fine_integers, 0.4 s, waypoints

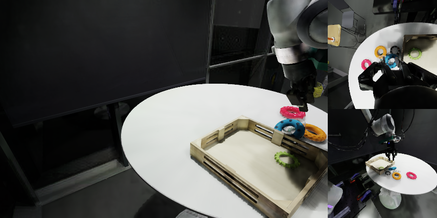R 500 -73 159, -25 -36 -90, -15 93 -34, 40. Camera 280 560 436, 77 -42 -47, -50 -86 -5
49961,-7345,15885,1507,-28164,5212,4031

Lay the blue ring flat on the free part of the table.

55284,-8174,11030,1277,-27902,6037,4130
